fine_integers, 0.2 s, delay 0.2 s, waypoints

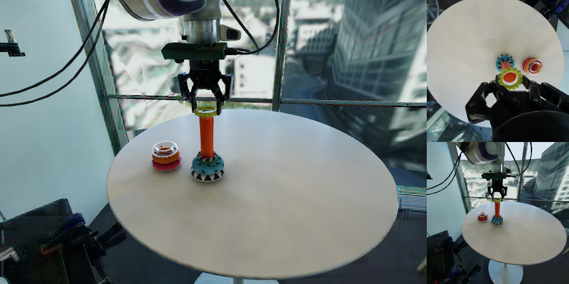R 570 31 207, 0 0 -100, -54 84 0, 66. Camera 223 -436 420, 55 69 -47, 78 -63 -3
57027,3120,20700,8915,-30106,-16,6626

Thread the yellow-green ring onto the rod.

56901,3078,18190,8953,-30091,-37,4696
